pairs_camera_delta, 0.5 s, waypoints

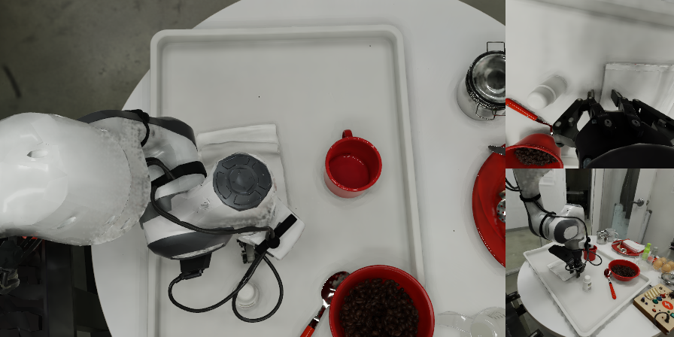R -12 100 1140, 0 26 97, -16 -95 26, 41. Camera 1149, 0 -26 -96

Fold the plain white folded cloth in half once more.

position x=-1 y=+1 z=+2 rotation rx=+0.0 ry=-0.2 rz=+0.0 grip=-40
